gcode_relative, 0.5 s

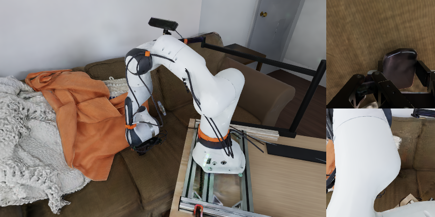R 193 392 35, 7 4 -100, -49 87 0, 53. Camera -672 38 1041, 78 20 -59, 24 -97 0

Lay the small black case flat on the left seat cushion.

G91 G1 X-112.0 Y15.6 Z30.5 A0.0 B-0.1 C7.0 S12.3
